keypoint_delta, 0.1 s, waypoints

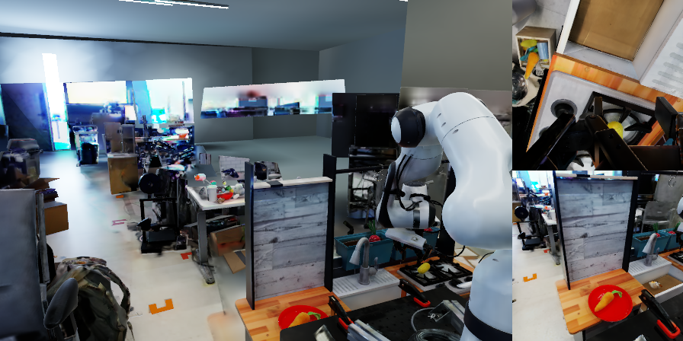R 615 622 1148, 16 97 19, -67 -3 74, 55. Camera 763, 0 22 98, 100 0 0

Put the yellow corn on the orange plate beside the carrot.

R524521529510495506514501498
